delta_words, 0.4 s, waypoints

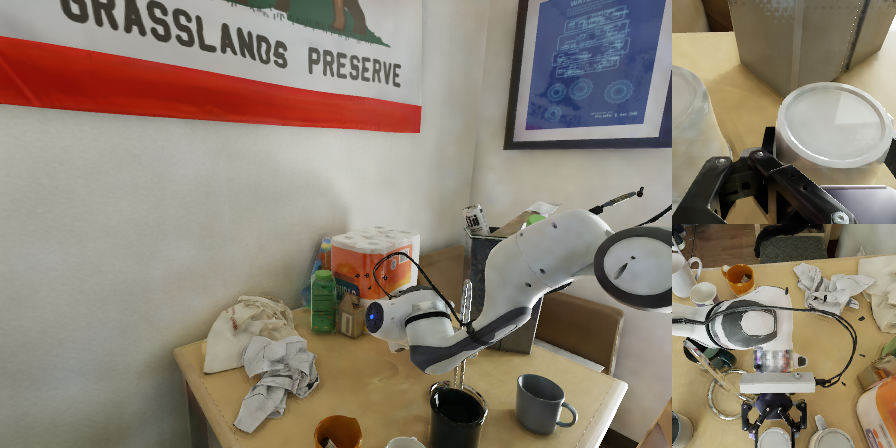R 342 512 842, 73 46 50, 57 -2 -82, 76. Camera 573, 0 21 98, 100 -2 0

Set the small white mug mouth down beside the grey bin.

R left 2 down 7 away 3 tipaway 1 tipleft 1 close 35
